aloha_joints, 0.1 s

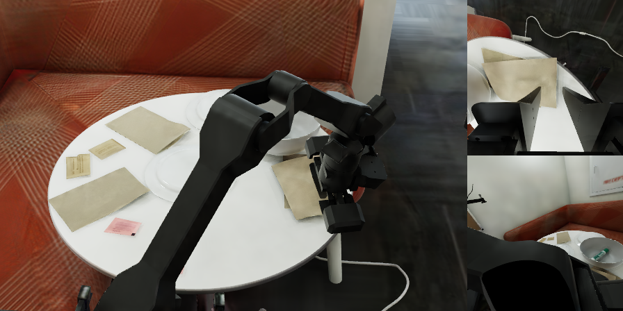R joints -40 136 99 -42 -13 39, 396 -280 34, 28 7 -96, -94 -20 -29, 36. Camera -437 -162 790, 79 5 -62, 6 -100 0
[-0.699, 2.380, 1.728, -0.739, -0.232, 0.679, 0.41]

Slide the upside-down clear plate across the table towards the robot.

[-0.699, 2.359, 1.746, -0.779, -0.232, 0.679, 0.89]
